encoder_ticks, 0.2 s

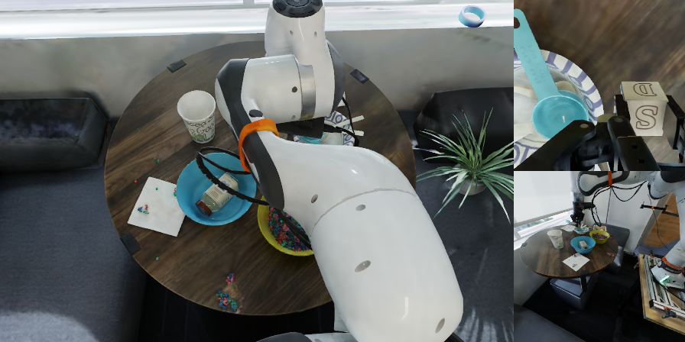R joints -35 41 42 -77 -29 113 19, 738 -62 117, 7 0 -100, 18 98 1, 29. Camera 275 -13 796, 46 1 -89, 1 -100 0
1653,2515,2531,1172,1717,3333,2266,29

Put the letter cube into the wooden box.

1540,2428,2571,1024,1744,3397,2153,0
